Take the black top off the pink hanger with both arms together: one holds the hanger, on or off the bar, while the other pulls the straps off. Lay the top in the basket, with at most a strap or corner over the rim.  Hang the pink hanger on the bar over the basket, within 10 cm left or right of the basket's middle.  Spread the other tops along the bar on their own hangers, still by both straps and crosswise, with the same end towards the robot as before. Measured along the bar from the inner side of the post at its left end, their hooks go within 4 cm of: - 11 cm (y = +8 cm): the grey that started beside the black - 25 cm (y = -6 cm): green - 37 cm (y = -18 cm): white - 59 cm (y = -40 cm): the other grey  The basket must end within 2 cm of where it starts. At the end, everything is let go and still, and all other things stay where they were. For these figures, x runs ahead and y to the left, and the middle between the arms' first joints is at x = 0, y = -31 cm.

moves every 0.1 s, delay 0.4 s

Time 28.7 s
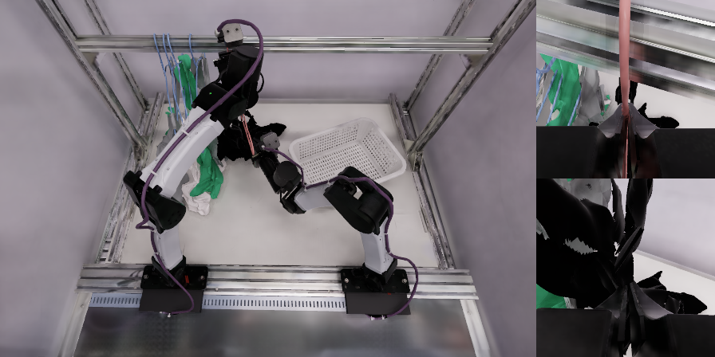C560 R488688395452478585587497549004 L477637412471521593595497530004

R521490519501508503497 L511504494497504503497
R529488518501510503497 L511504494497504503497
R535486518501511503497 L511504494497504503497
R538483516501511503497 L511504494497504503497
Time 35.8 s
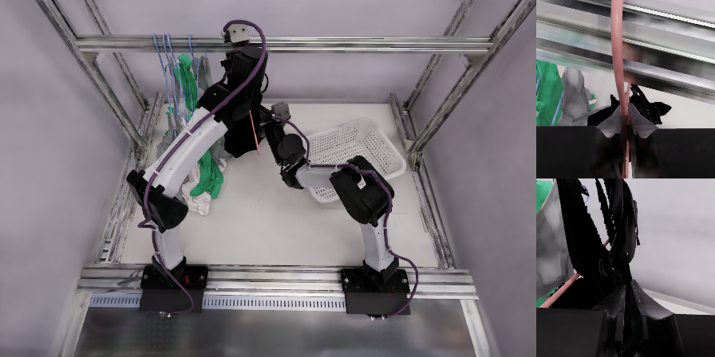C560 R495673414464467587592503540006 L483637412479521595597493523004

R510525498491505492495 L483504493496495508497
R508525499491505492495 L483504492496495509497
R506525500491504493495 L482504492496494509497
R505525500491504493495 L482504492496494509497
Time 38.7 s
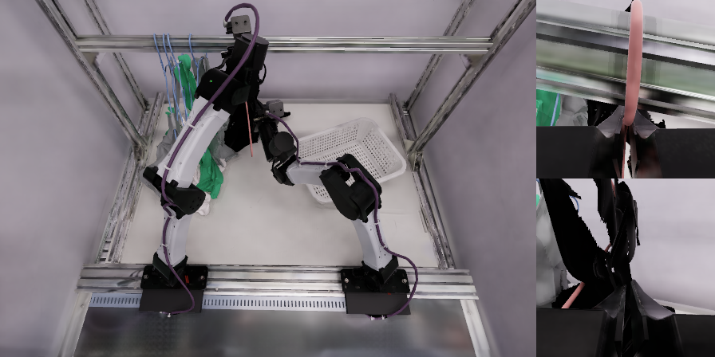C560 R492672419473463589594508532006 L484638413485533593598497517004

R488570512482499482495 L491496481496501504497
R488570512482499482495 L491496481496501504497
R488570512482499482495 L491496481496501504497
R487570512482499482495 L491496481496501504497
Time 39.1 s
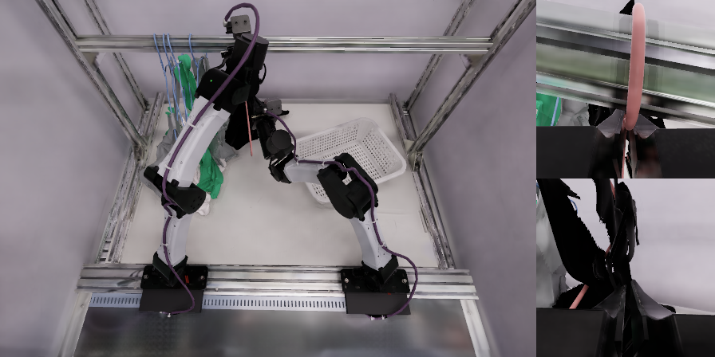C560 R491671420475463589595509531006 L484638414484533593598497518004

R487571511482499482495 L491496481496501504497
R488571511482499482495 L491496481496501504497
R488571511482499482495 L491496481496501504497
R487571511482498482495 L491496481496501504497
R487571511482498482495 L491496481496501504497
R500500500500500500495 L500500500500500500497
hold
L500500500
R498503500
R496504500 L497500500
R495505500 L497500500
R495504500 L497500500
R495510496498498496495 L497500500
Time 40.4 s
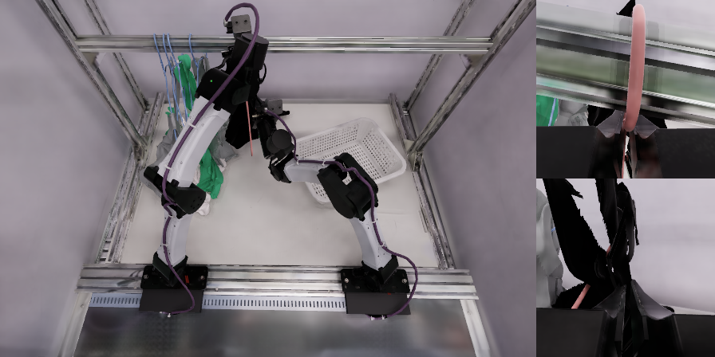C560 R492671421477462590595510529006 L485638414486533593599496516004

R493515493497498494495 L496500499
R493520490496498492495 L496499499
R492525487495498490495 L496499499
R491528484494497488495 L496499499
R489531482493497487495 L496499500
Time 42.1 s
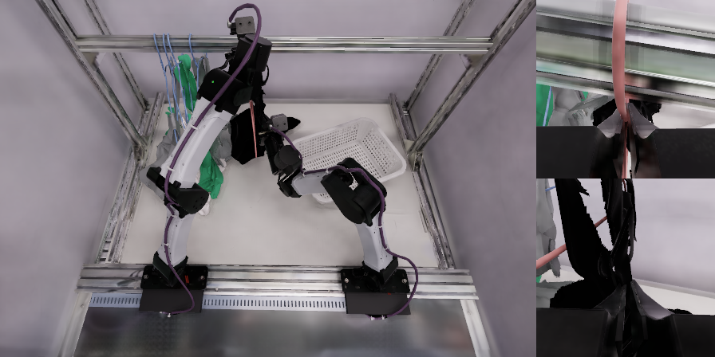C560 R498681411474469592596503528005 L487638412489535593599496514004

R485511471498491495496 L490501505500496502497
R485510472498491495496 L490500504500497502497
R484508472499491495496 L490500505500497502497
R485509471499491495496 L491500505501497502497
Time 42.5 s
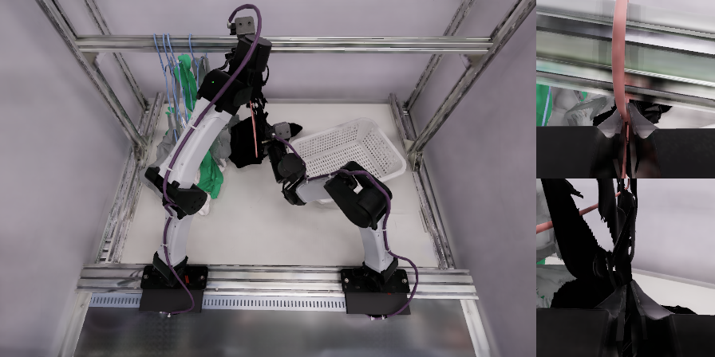C560 R500684405472472592596501530005 L488638412489534593599495514004

R483508474499491496496 L491500505501497502497
R483507476499491496496 L491501505501497502497
R482507476499491496496 L491501505501497501497
R483508474499491495496 L492501505500497501497
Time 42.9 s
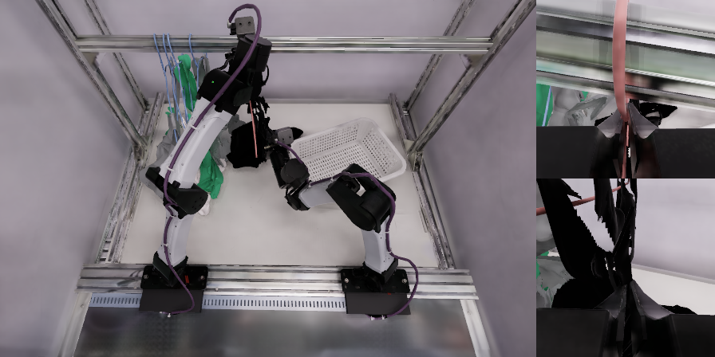C560 R501685401471473592595501530005 L487638412489534593599496514004

R483508474499491495496 L492500504500497501497
R483508474499491495496 L492500504500497501497
R482508477499491495496 L492500505501497501497
R481508480499491495496 L492500505501497501497
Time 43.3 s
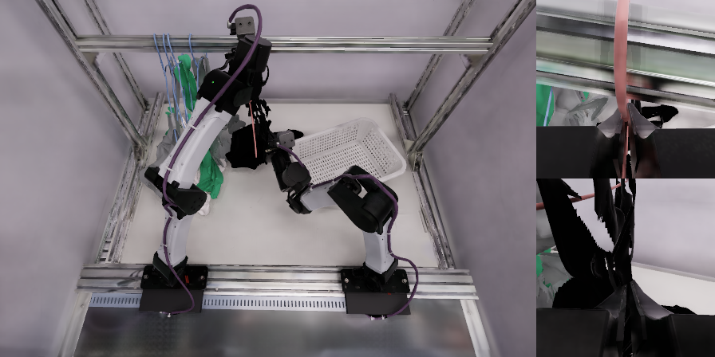C560 R502686398471472592595501531005 L487638412488534593599496514004

R481508482500491495496 L492501505501497501497
R480508482500491495496 L492501505
R480508482500490495496 L492500505
R480508482500490495496 L492500505
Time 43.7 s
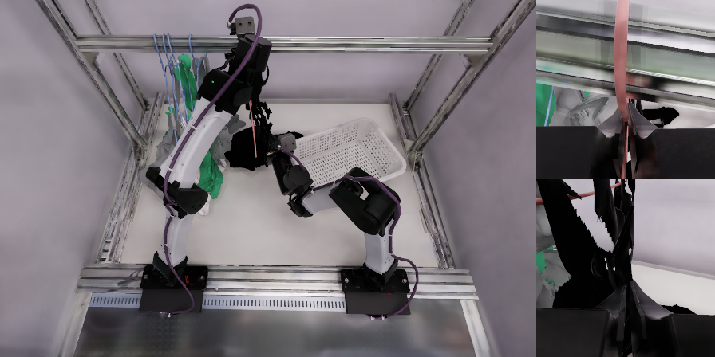C560 R503686396471473592595502531005 L487638412488534593599496514004

R482507484499491495496 L492501505
R483507488499492495496 L492501505
R485507492499493495497 L493500505
R488508496499494494497 L494501505
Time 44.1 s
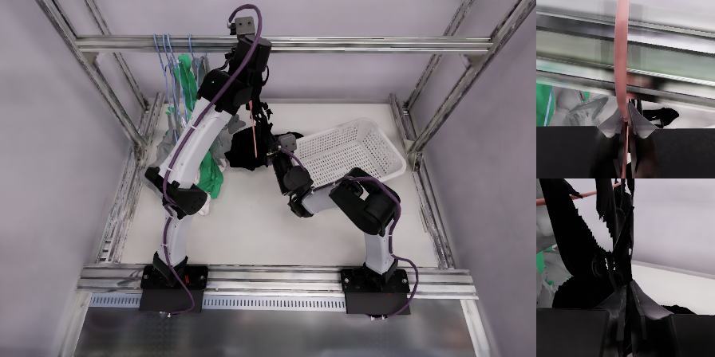C560 R503686395471472592595502531005 L487638412488534593599496514004

R491509498499496495497 L495500505
R493509499498497495497 L496500505
R495510500498498495497 L498500504
R496510500498499496497 L499500504
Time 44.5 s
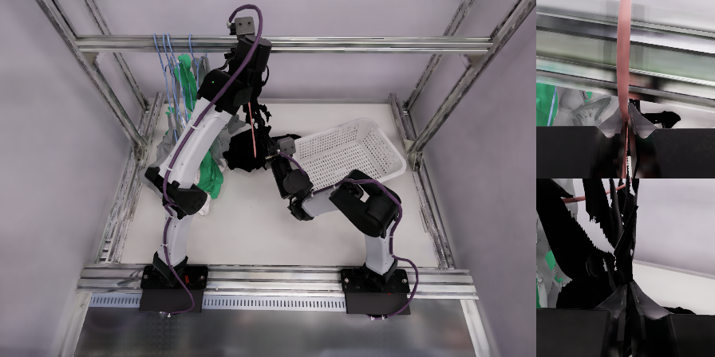C560 R501685392468472590594502534004 L486638412486534593599498515004

R497510500498499496497 L499500504
R498509501498500497498 L499500504
R498509501498500497498 L499500504
R499506501 L503500503
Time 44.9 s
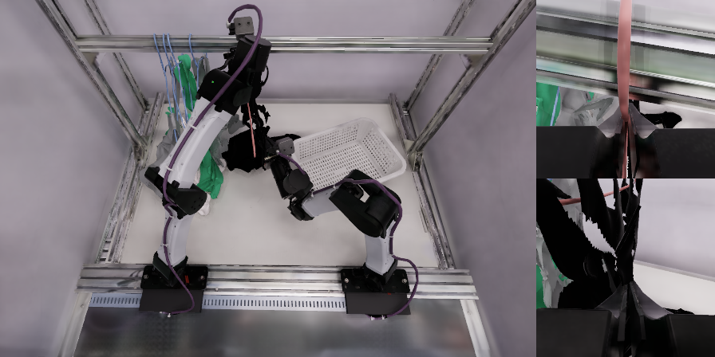C560 R500685392465471589593501536004 L485638412485534593599498516004

R499506501 L503500502
R499506501 L503500502
R499506501 L503500502
R499506501 L503500502
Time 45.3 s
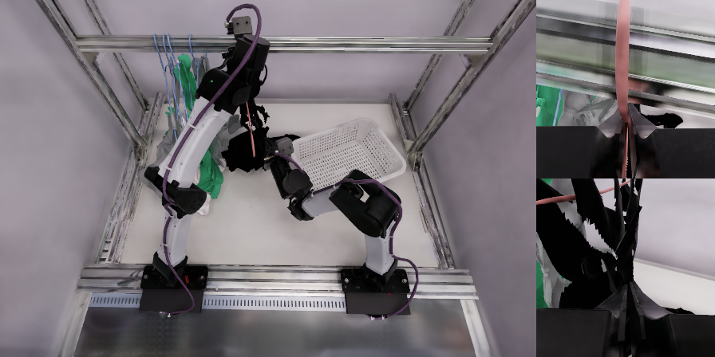C560 R499686392464472589593500537004 L484638413484534593598499517004

R499506501 L503500502
R499505501 L503500502
R499505501 L503500502
R499505501 L503500502
R499505500 L503500502
R499505500 L503500502
R499504501 L503500502
R500503501 L503500502
R500503501 L503500502
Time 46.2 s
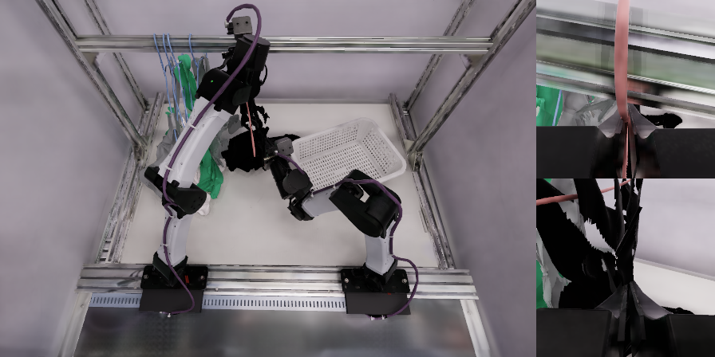C560 R499686392464473589593499537004 L484638413484534593598498518003

R500503501 L502500502
R500502501 L502500502
L502500501
L502500501
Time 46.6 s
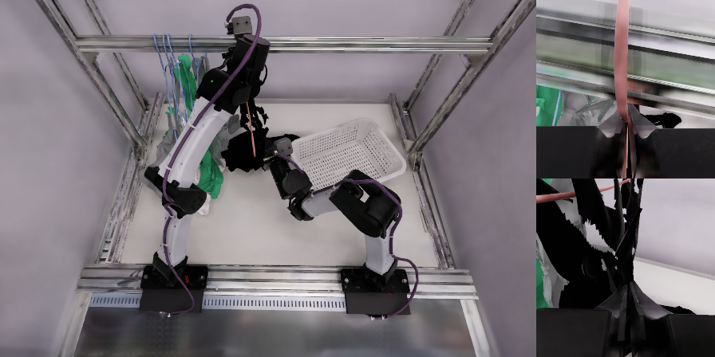C560 R499686392464473589593499537004 L484638413484534593598498518003

L502500501
hold
hold
R501498500
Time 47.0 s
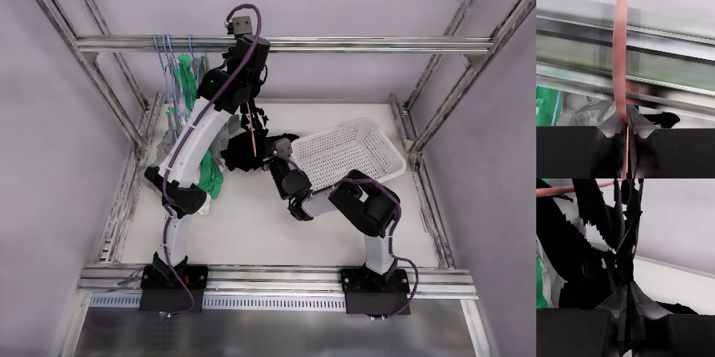C560 R499687392464474589593499537004 L485638413484533593598498518003

R501497500
R503497493500499501497 L501499498
R505496485 L501499496499501501497
R507496478500497501497 L500498494
R509495472501497501497 L500498492499500502497
R511491471501497502497 L500497490
R512489472502497502497 L499496488499500503497
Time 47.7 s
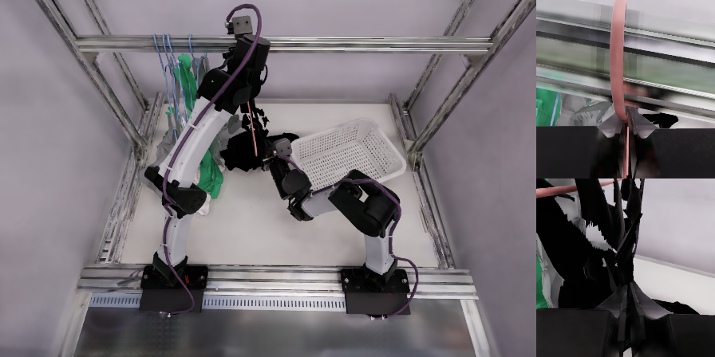C560 R499688392464475590593498537004 L485638413484533593598497518003

R512489472501497502497 L499496486498500503497
R512490471501497502497 L499495484498500504497
R512492471501497502497 L499495483498499504497
R513491471501498502497 L500495483499499504497
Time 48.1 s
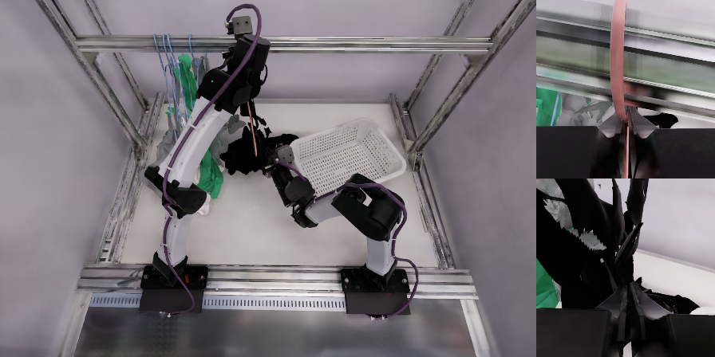C560 R500689385460476588591498541004 L485638413484533593598497518003

R514491472501498502497 L500495485500499504497
R514490472501498503497 L500495487500499503497
R512491479501498503497 L500495488
R511493481 L500495489
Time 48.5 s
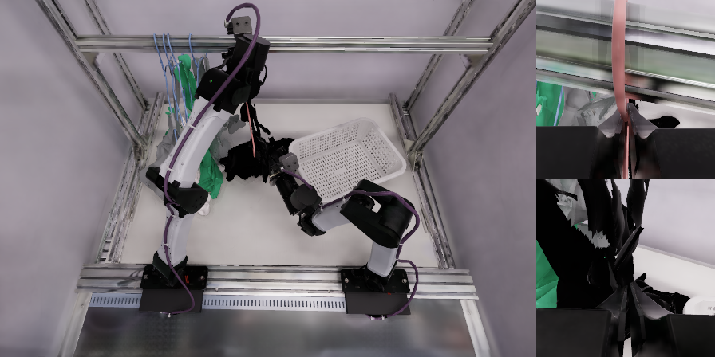C560 R502689378457477587590497543004 L484638412484535592598499517003

R510494482 L500495489
R511494481501499502497 L500496490
R510493485 L500496492
R511493488 L500496494
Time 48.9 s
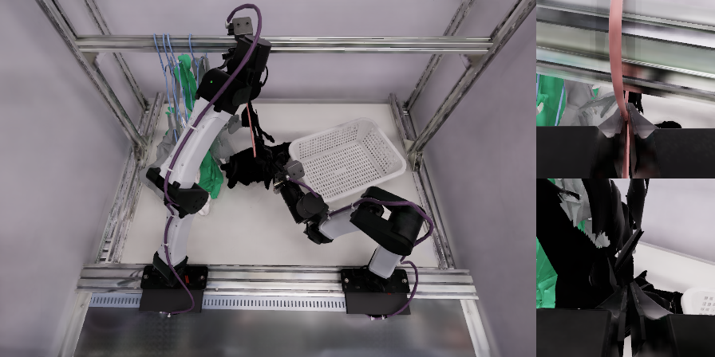C560 R504688371455477586589498545004 L484638411483535592598500518003

R510493488 L499497495
R511493487501500502497 L499497496
R512492487 L499497498
R512492487 L499498498
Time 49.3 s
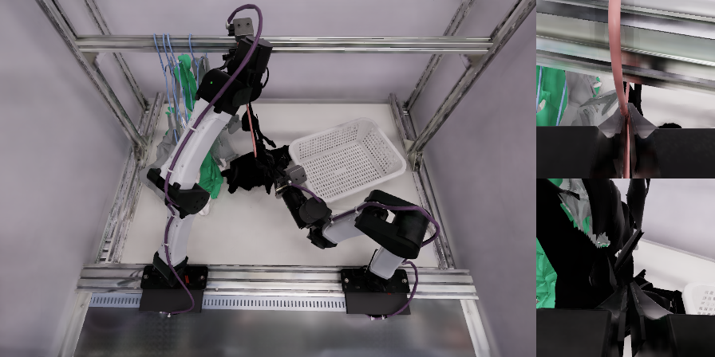C560 R505689368454478586588498547004 L484638409483535592598501518003

R511492489 L499498499
R509492492
R508493494
R508493495 L499499501
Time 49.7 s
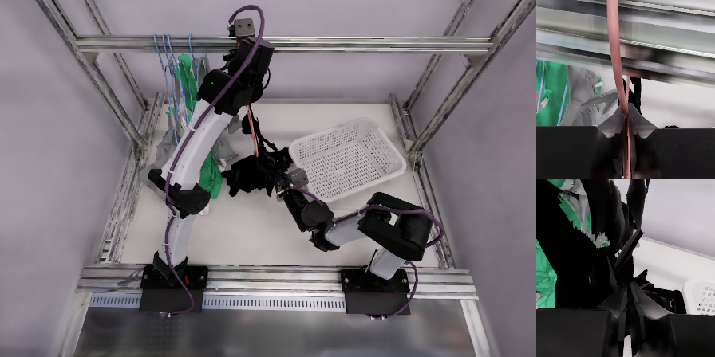C560 R506689365453478586588498548004 L485637408482535592598502519003

R508493495
R508493495
R507493495 L499499501
R505493497 L498499501
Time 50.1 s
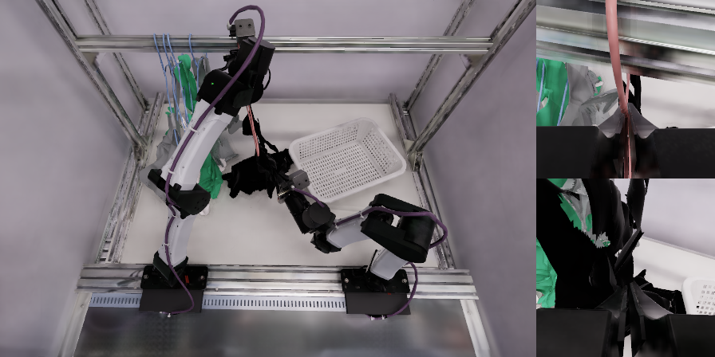C560 R506689364453478586588498548004 L485637408482535592598502518003

R503494499 L497500502
R502494500 L497499502
R501495501 L497500502
R501495501 L497500502
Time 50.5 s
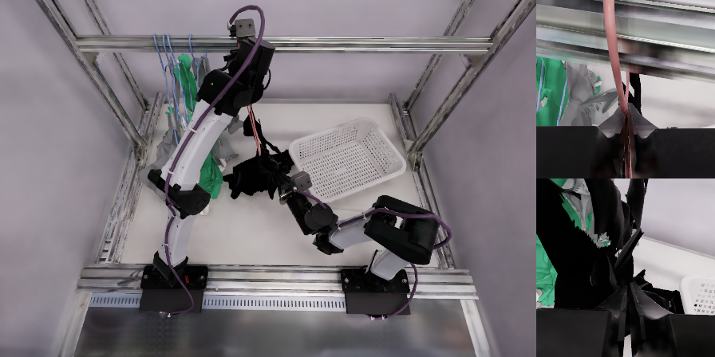C560 R508688363453478585588497548004 L485637408483535592598502518003

R501495501 L497500502
R501495501 L497500502
R501495500 L497499502
R501495500 L497500502
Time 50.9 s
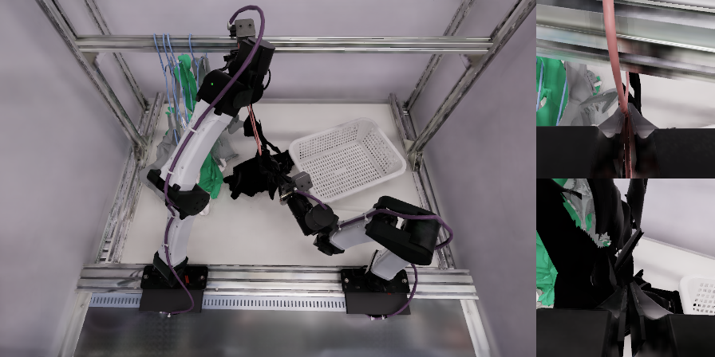C560 R508688363453478586588497548004 L485637408483535592598501518003

R501495500 L497499502
R501495500 L497499502
R501495500 L497499502
R501495500 L497499502
R501495501 L499500502
R501496501
R501496501
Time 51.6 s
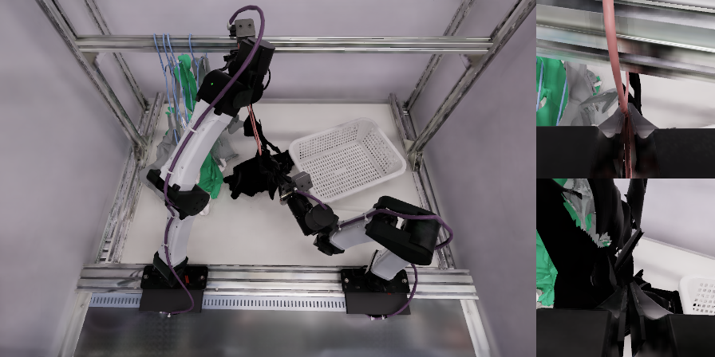C560 R508688362453478586588497548004 L485637408483535592598501518003

R501496501
R501496501
R501496501
R502499499500499501497 L500498502
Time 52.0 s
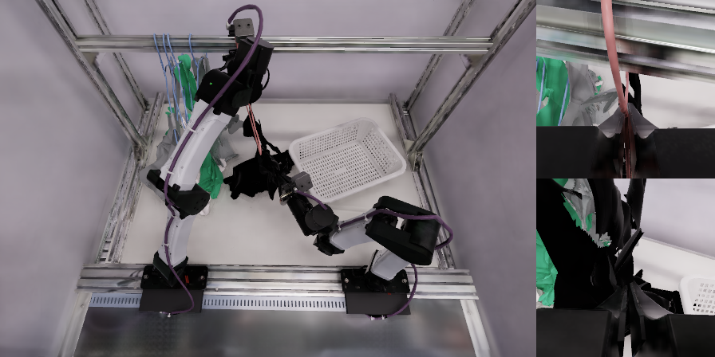C560 R508688362453478585588497548004 L484637408483535592598501518003

R503501497 L500497502
R504504495499498501497 L500496502
R505507494498497500497 L500496503501501501498
R504508495498497500497 L499496503
R503510495497497499498 L498495503
R503513496496497499497 L498494504
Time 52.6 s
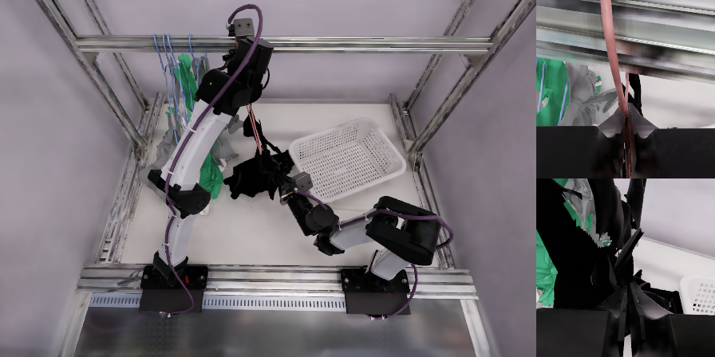C560 R508688362453478585588498548004 L485637408483535592598501518003

R503514496496498499497 L498494505
R503514497496498499497 L497494505
R502513498496499499498 L497494505
R501513499496499498497 L497494505
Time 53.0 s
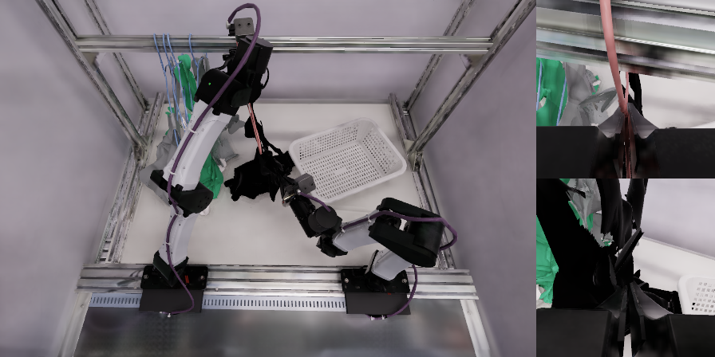C560 R509688361452477585587497549004 L485637407485536592599501516003

R501513499496499498498 L497494505
R501513499496499498497 L497494505
R501513499496499498497 L497494505
R501513499496499498497 L497494505
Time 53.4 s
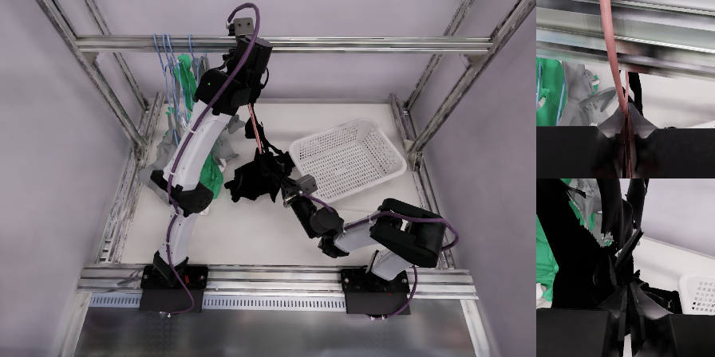C560 R510688360451477584587498550004 L485636407486536592599500515003

R501513500496499498498 L497494505
R501513500496499497498 L497494506
R500513500496499497497 L497494506
R500513500496500497498 L497494506
R500513500496500497498 L497494506
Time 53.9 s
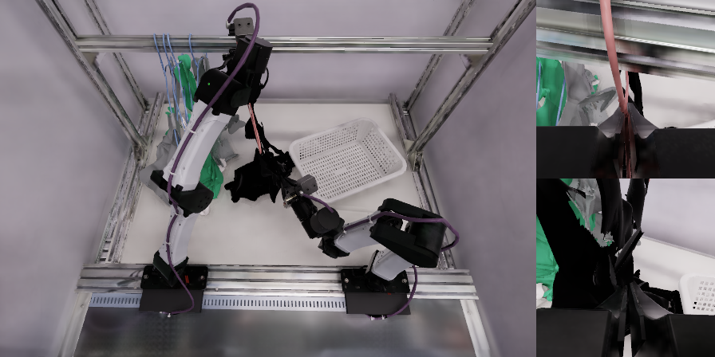C560 R510688360451477584587499550004 L485636407486536592599500515003

R500513500497500497497 L497495506
R496509501497502497497 L496496507506498503497
R492505501498503497497 L495495508506496504497
R492505501498503496497 L495495508506496504497
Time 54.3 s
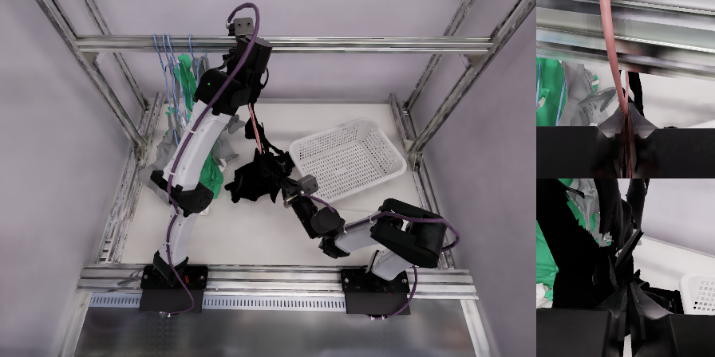C560 R510688360451477584586500551004 L485636407486536592599500515003

R493505503498504496498 L495496508505496504497
R493507502498503495497 L494498507504495504497
R493507502499502495497 L494498506503495504497
R493508502499501495497 L494498506503495504497
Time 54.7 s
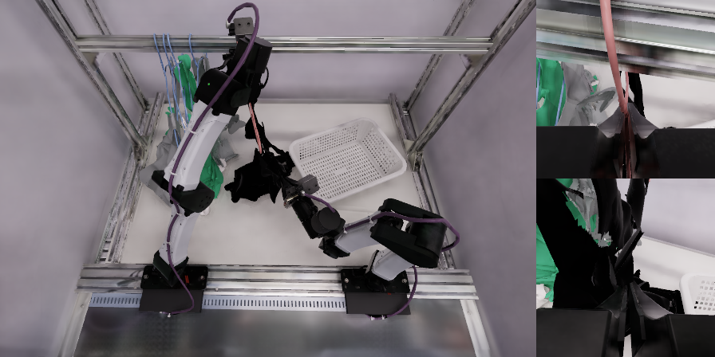C560 R510688360452476584587501550004 L486636407486535593599500515003

R493508502499501495497 L494498507503495504497
R493508502499501495498 L494498507503495504497
R494508502499501495497 L494498506503495504497
R496508502499501495497 L494498507503495503497
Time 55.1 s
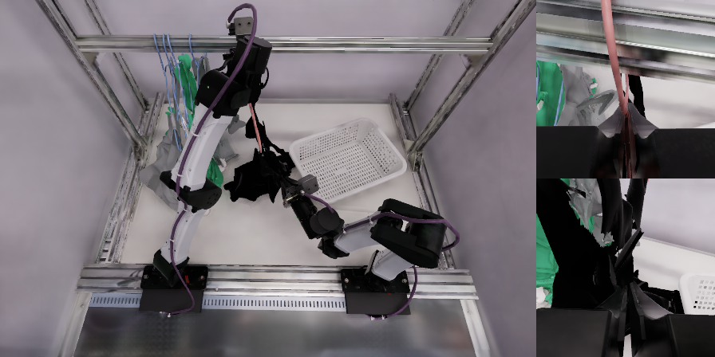C560 R510687360453476585587502549004 L486636408487534593599499515003

R498508502499501495497 L495498506503495502497
R499507502498501496498 L496498506503496502497
R500507502498501497497 L496498506503496502497
R500507501498501497498 L497498506503496502497
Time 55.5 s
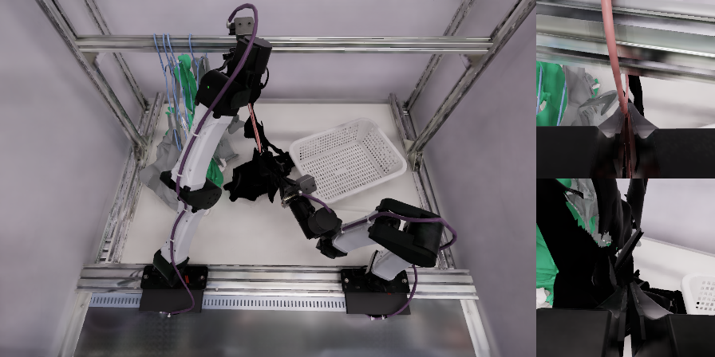C560 R509687360453476585587501548004 L485636408486534593599501515003

R501507501498501497498 L497498506503496501497
R501507501498500497497 L497498506503496501497
R501507500 L497498506503496501497
R501507500 L497498506503496501497
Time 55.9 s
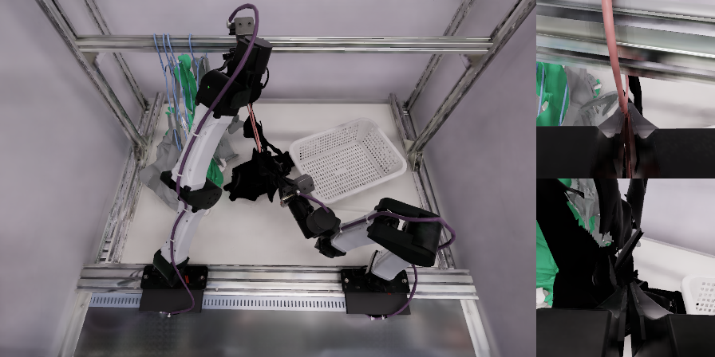C560 R508687360453477585588500548004 L485636408485533593599502515003

R501506500 L497498506503496501497
R501506500 L497498506503496501497
R501506500 L497498506503496501497
R500506499 L498496507503496501497
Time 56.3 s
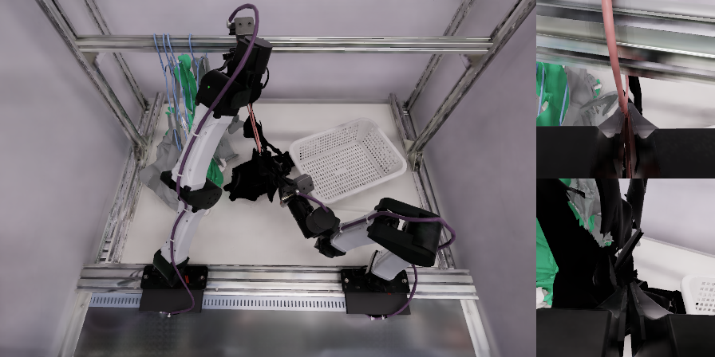C560 R508688360453477586588500548004 L485636408485533593599502515003

R501505499 L499495508504497501497
R500505499 L501493509504497501497
R501505499 L502492510505498500497
R500504499 L502492510506498500497
R500504499 L503492510507499500497
R501504499 L503494509508499499497
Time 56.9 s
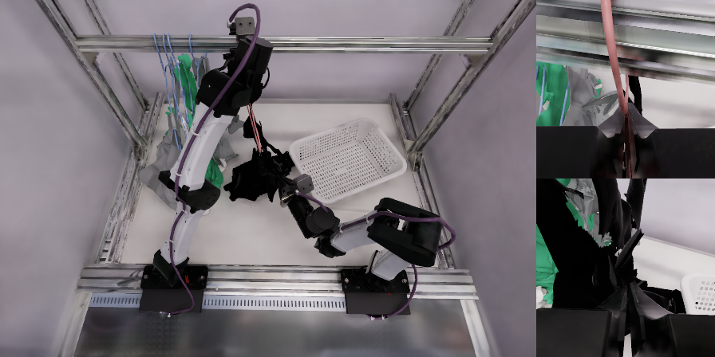C560 R508688361453478586588499548004 L485636408484533593599502516003

R501503499 L502497508508499499497
R501503499 L501499506508500499497
R500503498 L500502505508500499497
R500503498 L499504504508500499497
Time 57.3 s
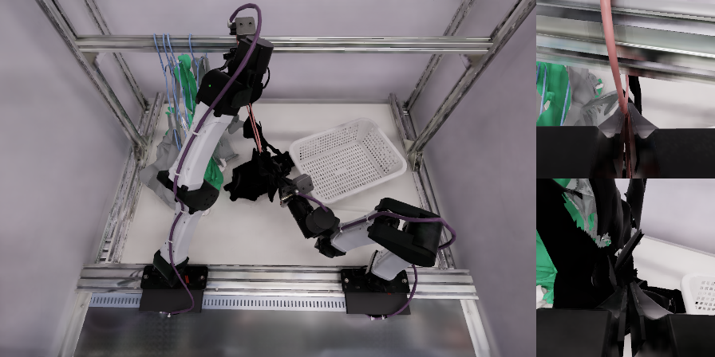C560 R508688361453478586588499548004 L485636408484533593599503516003

R500503498 L499504503508500499497
R501503499 L499504503508500499497
R501503499 L499504503508500499497
R501503499 L499504503508500499497
R501503499 L499504503508500499497
R501503499 L499504503509500499497
R500503499 L499504503508500499497
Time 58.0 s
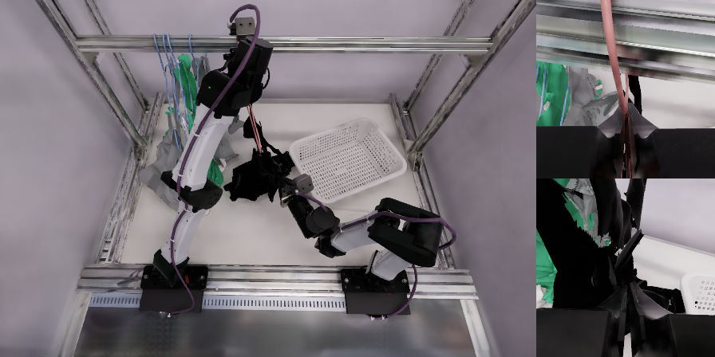C560 R508688361453478586588499548004 L485636408484533593599503516003

R500503499 L499504503508500499497
R500503499 L499504504508500499497
R500503499 L499504503508500499497
R496500500500501500497 L502499507503498499497
R491497501501503500497 L501499507503498499497
R487494502501505501497 L502499507503498499497
R484492504502506501497 L502499507503498499497
R482488505503506502497 L502499507503498499497
R481483505504506503497 L503499507503498499497
R480478505505506504497 L503499507503498498497
R480474504506505505497 L503499507503498498497
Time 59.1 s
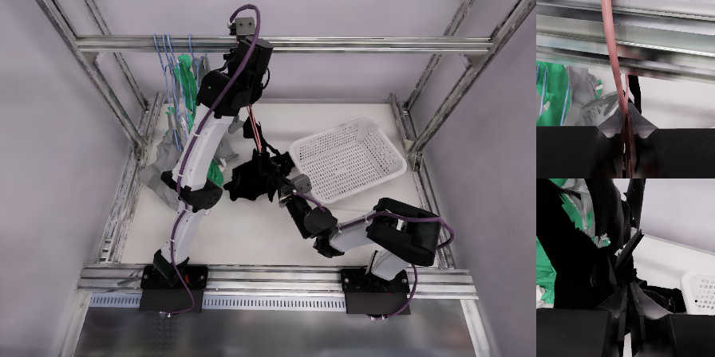C560 R507689361455480587589498546004 L485636408484533593599503516003

R480472504506505506497 L504499506503499497497
R479469504507504507497 L504499505503499497497
R482470502507503507497 L504499505502499497497
R486471500507500508497 L505499504502500497497
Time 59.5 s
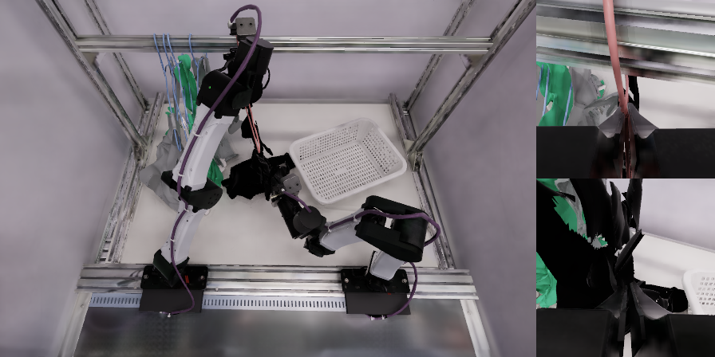C560 R503690362461482590592496539004 L484636408482532593598505517003

R490471499507499508497 L505499503502500497497
R490472498507498509497 L505499503502500497498
R490472498507498509497 L505499503502500497498
R490472498507497509497 L505499502502500497498
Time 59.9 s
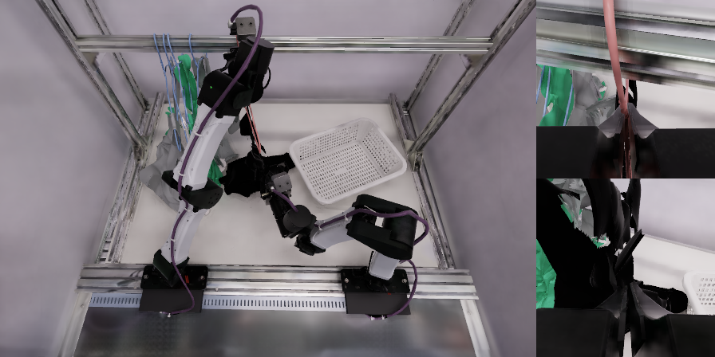C560 R500689364466482592594494534004 L484636409481532593598505518003

R491473498507497509497 L505499502502501497498
R493474498506497509497 L505499502501501497498
R494474497506497510497 L505499502501501497498
R495476497506497510497 L505500501501501497498
